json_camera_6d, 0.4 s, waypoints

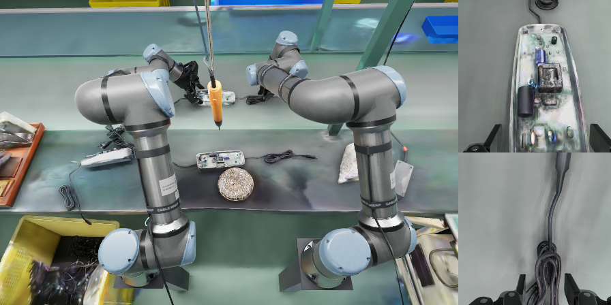R 155 -265 1277, -22 54 82, 20 84 -50, 42. L -125 -266 1280, 59 41 70, -1 86 -50, 88. Camera 983, -2 -50 -86
{"right": {"position": [0.155, -0.265, 1.277], "rotation": [0.955, -0.055, 0.291, 0.201, 0.842, -0.500], "gripper": 0.042}, "left": {"position": [-0.125, -0.266, 1.280], "rotation": [0.809, -0.287, -0.513, -0.013, 0.864, -0.503], "gripper": 0.088}}

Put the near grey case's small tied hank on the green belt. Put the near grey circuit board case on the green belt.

{"right": {"position": [0.160, -0.272, 1.260], "rotation": [0.953, -0.065, 0.297, 0.214, 0.837, -0.503], "gripper": 0.042}, "left": {"position": [-0.138, -0.270, 1.265], "rotation": [0.809, -0.289, -0.512, -0.009, 0.865, -0.501], "gripper": 0.088}}
